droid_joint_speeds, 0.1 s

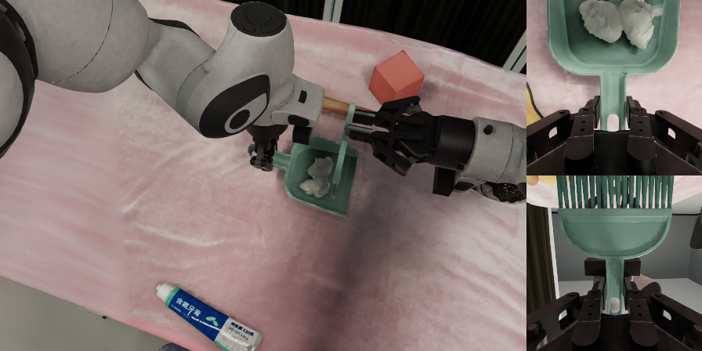R joints -13 32 14 -115 79 93 -11, 537 2 209, -11 99 -2, -99 -11 0, 19. L joints 26 25 -35 -130 22 150 12, 525 142 55, 1 -5 -100, -99 -12 0, 28. Camera 87 -14 840, 44 17 -88, 36 -93 0

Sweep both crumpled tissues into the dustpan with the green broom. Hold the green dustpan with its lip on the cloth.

[-0.25, 0.07, -0.20, 0.13, -0.31, -0.33, 0.00, 1.00, 0.01, 0.04, -0.22, -0.06, -0.15, 0.17, -0.05, 1.00]
